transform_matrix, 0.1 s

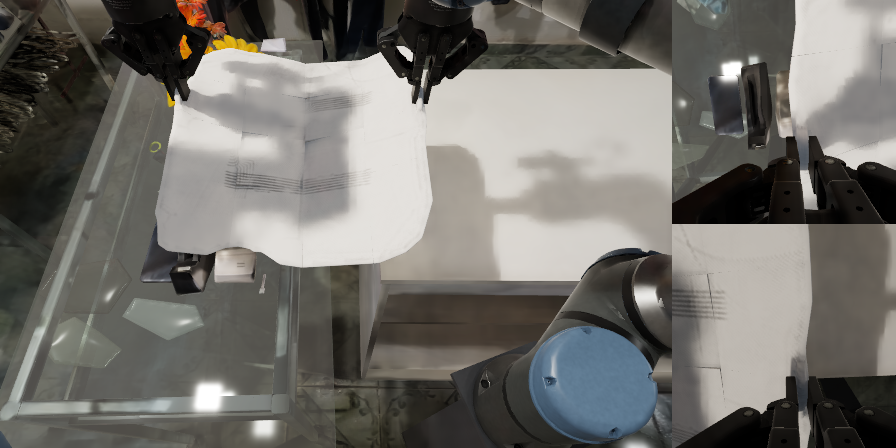R 387 -258 384, 0 0 -100, -38 -93 0, 9. L 509 50 382, -1 0 -100, -38 -93 0, 9. Camera 19 -13 749, 49 -16 -85, -33 -94 -1
right matrix: 0.926 -0.376 -0.002 0.387 -0.376 -0.926 0.002 -0.258 -0.003 -0.001 -1.000 0.384; gripper: 0.009
left matrix: 0.926 -0.377 -0.013 0.509 -0.377 -0.926 0.004 0.050 -0.014 0.001 -1.000 0.382; gripper: 0.009

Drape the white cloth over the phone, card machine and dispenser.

right matrix: 0.929 -0.371 -0.003 0.395 -0.371 -0.929 0.002 -0.209 -0.003 -0.001 -1.000 0.415; gripper: 0.000
left matrix: 0.930 -0.368 -0.005 0.514 -0.368 -0.930 0.003 0.100 -0.006 0.000 -1.000 0.418; gripper: 0.000
